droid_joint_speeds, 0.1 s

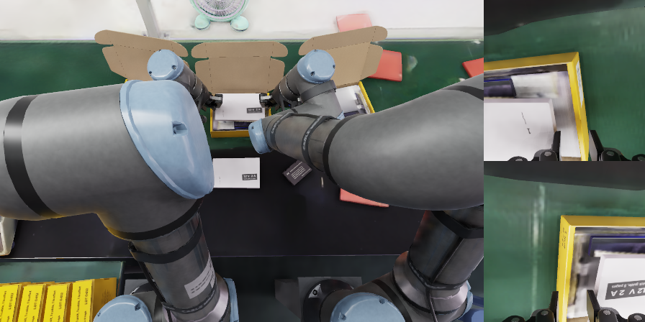R joints -69 -119 -118 -15 96 198, 592 -99 88, 24 21 -95, -10 98 20, 30. L joints -81 -118 -118 -22 75 -168, 592 105 87, 23 -22 -95, 12 97 -20, 30. Camera 105 10 903, 35 -1 -94, -1 -100 1

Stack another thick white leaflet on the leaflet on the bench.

[0.06, 0.07, -0.15, 0.08, -0.01, 0.05, 0.66, 0.01, 0.07, -0.15, 0.07, 0.00, 0.01, 0.66]
